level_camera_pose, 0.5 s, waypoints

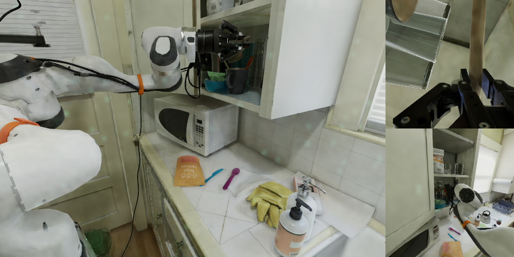R 181 -27 706, 100 4 -2, 4 -96 28, 18. Camera 530, -1 38 93, 100 2 0
R545493427600504498504404528018

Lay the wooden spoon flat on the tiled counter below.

R534491402595512529509401512000
